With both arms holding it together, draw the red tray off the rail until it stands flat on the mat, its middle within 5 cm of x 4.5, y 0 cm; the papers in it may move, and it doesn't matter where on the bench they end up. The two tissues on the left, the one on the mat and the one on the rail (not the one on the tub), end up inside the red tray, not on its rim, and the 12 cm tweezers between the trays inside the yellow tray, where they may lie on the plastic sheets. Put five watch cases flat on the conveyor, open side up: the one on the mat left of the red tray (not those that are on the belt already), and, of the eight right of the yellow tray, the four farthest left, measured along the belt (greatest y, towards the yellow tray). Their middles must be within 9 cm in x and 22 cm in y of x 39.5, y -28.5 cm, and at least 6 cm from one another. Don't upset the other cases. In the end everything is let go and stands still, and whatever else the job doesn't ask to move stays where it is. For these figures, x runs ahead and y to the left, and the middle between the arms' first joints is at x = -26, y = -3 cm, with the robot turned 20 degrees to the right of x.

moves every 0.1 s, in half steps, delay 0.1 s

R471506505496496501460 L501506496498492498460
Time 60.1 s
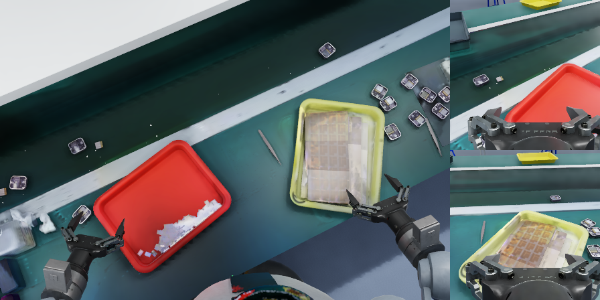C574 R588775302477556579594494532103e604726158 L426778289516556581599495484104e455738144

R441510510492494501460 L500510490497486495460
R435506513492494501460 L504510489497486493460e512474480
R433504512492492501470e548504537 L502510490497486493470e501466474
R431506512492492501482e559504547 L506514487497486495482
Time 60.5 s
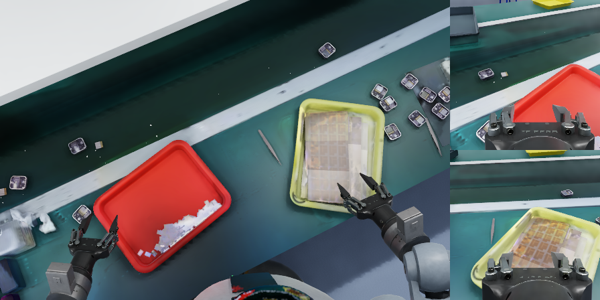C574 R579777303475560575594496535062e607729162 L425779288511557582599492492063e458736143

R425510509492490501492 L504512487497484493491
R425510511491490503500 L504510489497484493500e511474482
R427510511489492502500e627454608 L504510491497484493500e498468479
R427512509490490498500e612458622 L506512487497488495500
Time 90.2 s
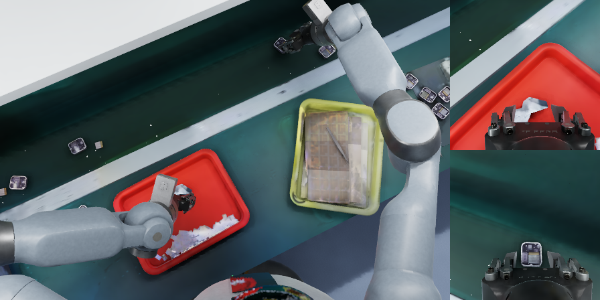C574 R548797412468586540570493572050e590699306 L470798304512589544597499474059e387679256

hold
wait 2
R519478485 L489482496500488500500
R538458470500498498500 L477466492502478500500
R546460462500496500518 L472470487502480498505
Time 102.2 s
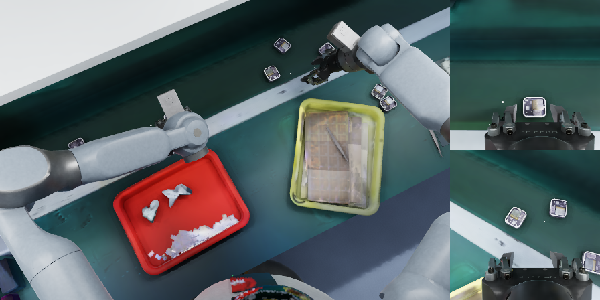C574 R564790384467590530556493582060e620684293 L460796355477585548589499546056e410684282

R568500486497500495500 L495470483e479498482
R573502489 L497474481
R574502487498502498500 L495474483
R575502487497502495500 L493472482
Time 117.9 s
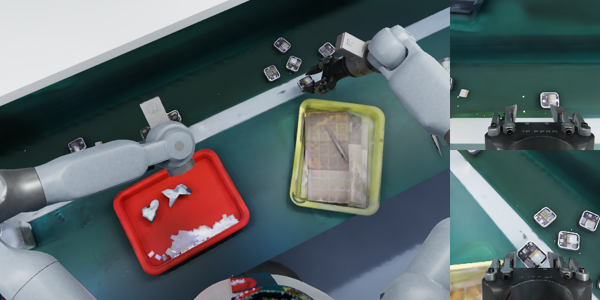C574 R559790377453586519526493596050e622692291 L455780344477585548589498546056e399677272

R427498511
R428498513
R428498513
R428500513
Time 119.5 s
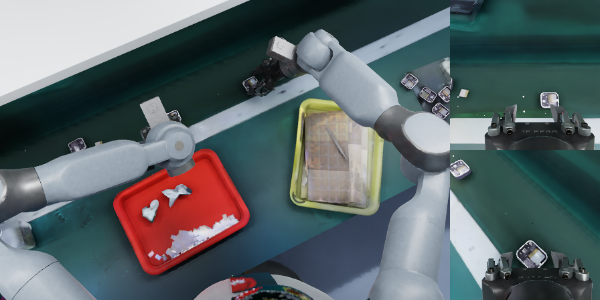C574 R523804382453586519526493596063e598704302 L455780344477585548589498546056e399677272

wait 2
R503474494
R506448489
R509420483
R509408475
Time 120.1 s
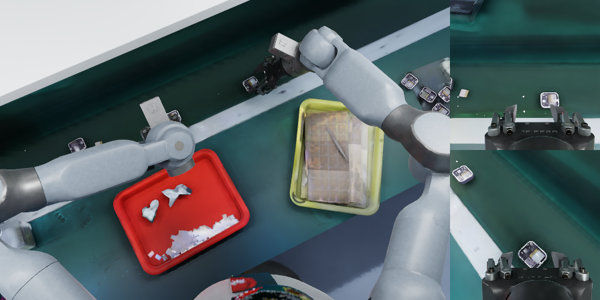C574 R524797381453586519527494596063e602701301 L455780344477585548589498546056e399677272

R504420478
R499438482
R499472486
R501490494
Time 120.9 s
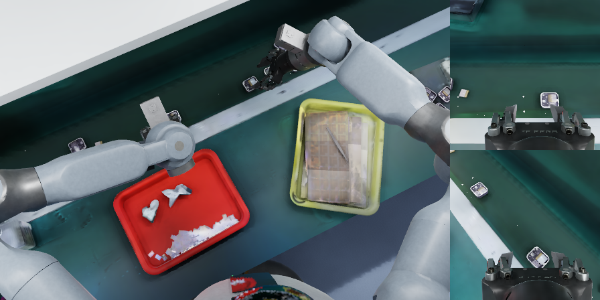C574 R525782377453586519527493596063e609693299 L455780344477585548589498546056e399677272

hold
hold
hold
hold
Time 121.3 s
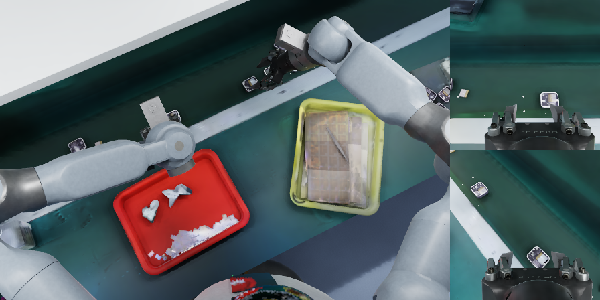C574 R525782377453586519527493596063e609693299 L455780344477585548589498546056e399677272

hold
hold
hold
hold
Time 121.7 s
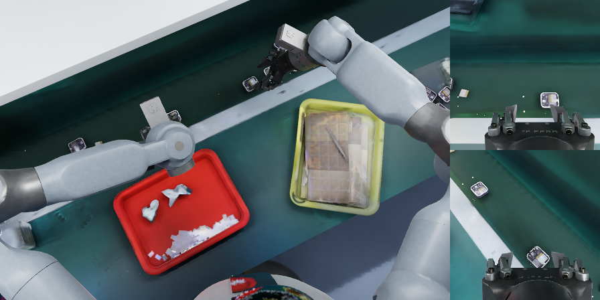C574 R526782377453586519527493596063e610693299 L455780344477585548589498546056e399677272

hold
hold
hold
hold
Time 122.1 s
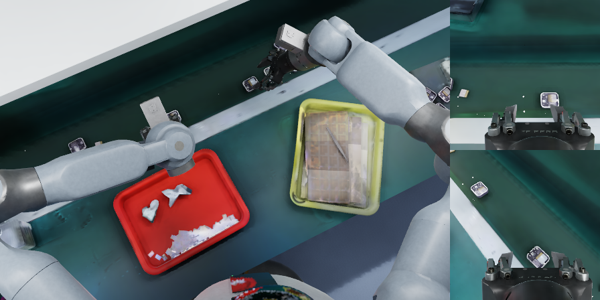C574 R526782377453586519527493596063e610693299 L455780344477585548589498546056e399677272

done
